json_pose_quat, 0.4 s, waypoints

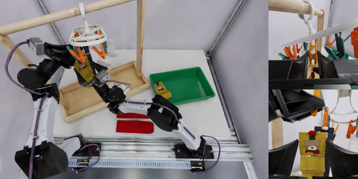R 302 252 365, 51 52 68, 71 -70 1, 74. L 318 252 460, 67 -64 38, -70 -72 2, 19. Camera -121 8 864, 51 2 -86, 2 -100 -1
{"right": {"position": [0.302, 0.252, 0.365], "rotation": [0.353, -0.366, -0.156, -0.847], "gripper": 0.074}, "left": {"position": [0.318, 0.252, 0.460], "rotation": [0.319, 0.520, -0.201, 0.767], "gripper": 0.019}}

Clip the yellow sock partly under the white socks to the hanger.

{"right": {"position": [0.303, 0.250, 0.373], "rotation": [0.355, -0.366, -0.152, -0.847], "gripper": 0.064}, "left": {"rotation": [0.319, 0.519, -0.201, 0.767], "gripper": 0.006}}
